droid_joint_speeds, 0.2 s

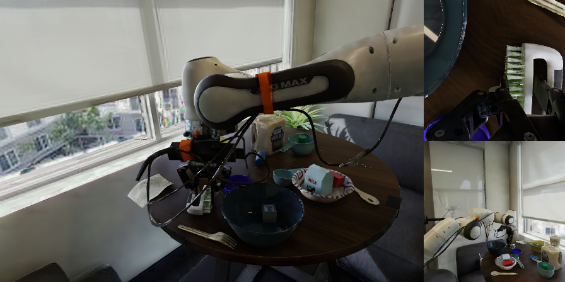R joints 15 50 8 -52 -1 102 73, 726 276 24, -2 11 -99, 78 62 5, 36. Camera 298 622 412, 69 -62 -38, -69 -72 -8

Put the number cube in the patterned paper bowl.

[-0.01, -0.24, 0.00, -0.02, 0.00, -0.08, 0.00, 0.60]
